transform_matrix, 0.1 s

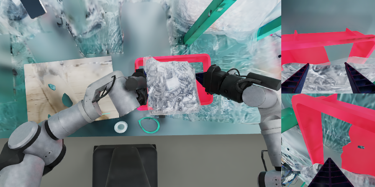R 448 -312 81, 44 40 -80, -84 -13 -52, 0. L 396 -95 81, 19 -34 -92, 98 10 16, 77. Camera 303 3 849, 8 -10 -99, 0 -100 10
right matrix: 0.314 -0.842 0.439 0.448 -0.907 -0.130 0.400 -0.312 -0.279 -0.524 -0.805 0.081; gripper: 0.000
left matrix: -0.034 0.982 0.186 0.396 0.937 0.096 -0.337 -0.095 -0.348 0.163 -0.923 0.081; gripper: 0.077

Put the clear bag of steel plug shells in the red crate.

right matrix: 0.305 -0.869 0.391 0.446 -0.903 -0.133 0.408 -0.306 -0.302 -0.477 -0.825 0.069
left matrix: -0.044 0.987 0.155 0.398 0.928 0.098 -0.359 -0.102 -0.370 0.128 -0.920 0.074; gripper: 0.076
